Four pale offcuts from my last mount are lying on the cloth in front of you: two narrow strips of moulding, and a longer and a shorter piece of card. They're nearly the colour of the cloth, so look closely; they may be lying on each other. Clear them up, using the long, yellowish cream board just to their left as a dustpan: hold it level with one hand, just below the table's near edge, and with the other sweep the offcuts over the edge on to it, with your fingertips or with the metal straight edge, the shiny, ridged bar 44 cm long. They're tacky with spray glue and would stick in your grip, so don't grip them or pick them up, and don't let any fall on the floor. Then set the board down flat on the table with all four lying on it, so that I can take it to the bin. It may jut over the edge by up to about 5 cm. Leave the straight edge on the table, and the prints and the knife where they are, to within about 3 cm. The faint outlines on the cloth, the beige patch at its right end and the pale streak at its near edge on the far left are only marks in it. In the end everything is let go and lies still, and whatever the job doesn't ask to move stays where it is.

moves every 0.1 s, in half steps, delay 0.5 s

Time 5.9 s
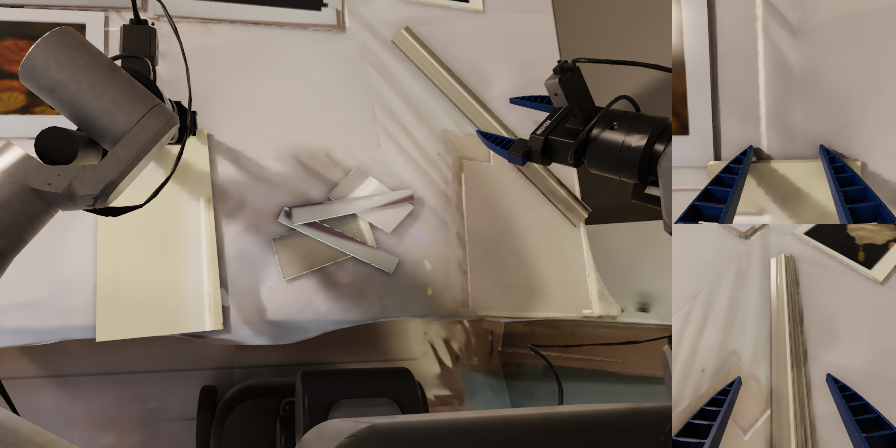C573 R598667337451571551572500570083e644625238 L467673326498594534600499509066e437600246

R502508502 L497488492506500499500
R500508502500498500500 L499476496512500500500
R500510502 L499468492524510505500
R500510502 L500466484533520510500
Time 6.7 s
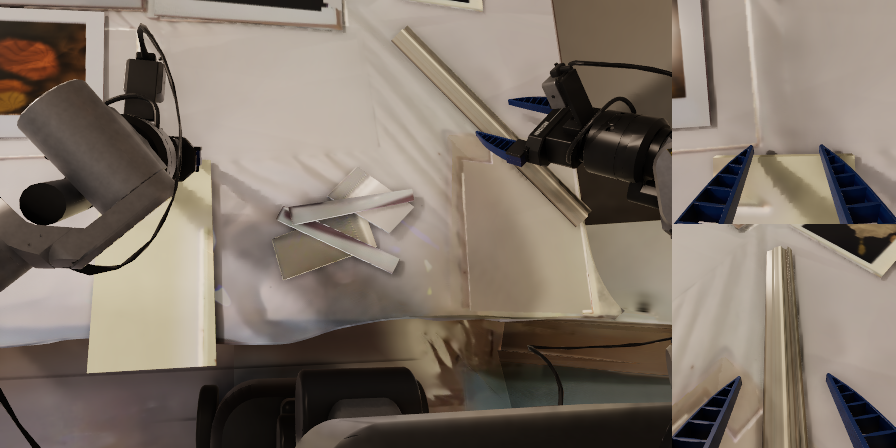C573 R599670338451571550571500570083e645624239 L469670316499591541600500502066e431593236

R498508500 L504482422538542533500
R496508498 L488480418538530535500e631592265
R498508498 L490474408542530546500e659550283
R498510498 L488472394547532555500e662500311
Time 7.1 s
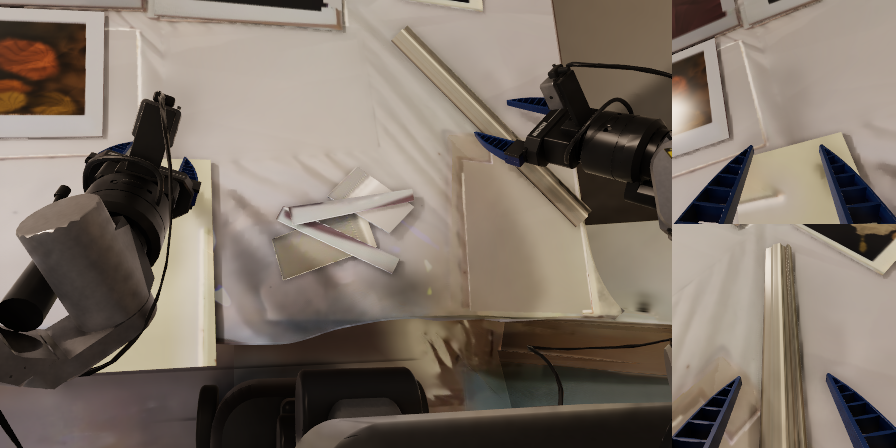C573 R600671339451571550571500570083e644624239 L470662311503572570596518478066e428588217

R498508498 L488474377549530561500e651462344
R498506498 L487480369544526562500e628438383
R500504498 L492492372533516555500e599434420
R498504498 L496502389521508543500
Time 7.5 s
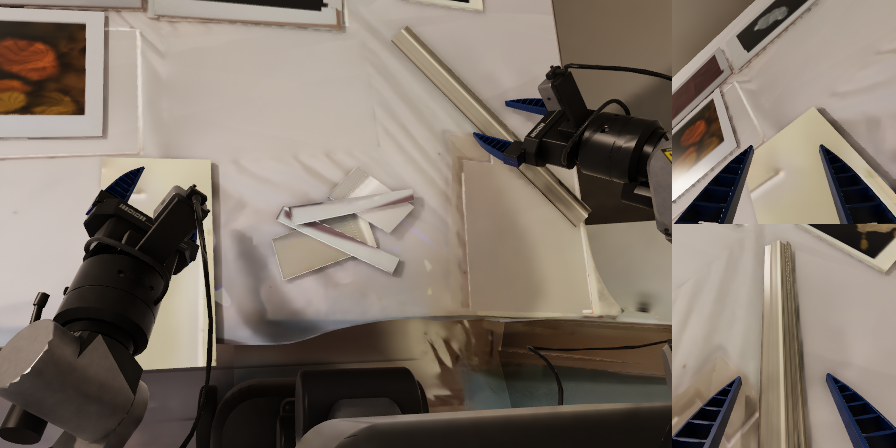C573 R600672339451571550571500570083e644625239 L474658299512554583579546459066e440599183

R498504498 L504506392514504534500
R498504498 L505512386512500534500
L503522383510498532500
L505528386508496529500
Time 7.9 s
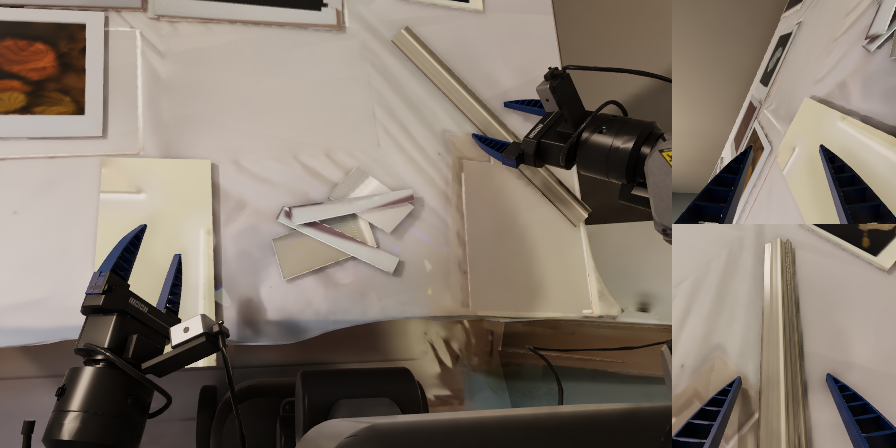C573 R599673339451571550571500570083e644625239 L474652277515530594543583466066e465595157

L506532410507496523500
L504534436508496519500e512516502
L504544472510494513500e499548510
L505554495511492506500
